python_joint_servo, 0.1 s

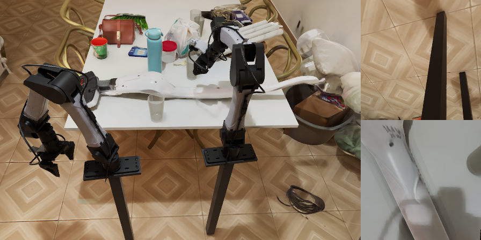R joints 0 90 79 -58 -21 -52, 357 -168 180, 35 36 -87, 81 -58 9, 87. L joints 64 108 47 -44 -8 -4, 71 429 -51, -24 -17 -96, 89 -42 -15, 94. Camera -647 102 907, 68 -13 -72, -16 -99 3
right.servo_j([-0.007, 1.564, 1.385, -1.007, -0.370, -0.912])
right.gripper.move(0.087)
left.servo_j([1.113, 1.885, 0.821, -0.763, -0.147, -0.065])
left.gripper.move(0.094)

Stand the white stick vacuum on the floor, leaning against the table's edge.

right.servo_j([0.025, 1.601, 1.343, -0.945, -0.437, -1.011])
right.gripper.move(0.085)
left.servo_j([1.200, 2.032, 0.812, -0.678, -0.238, -0.113])
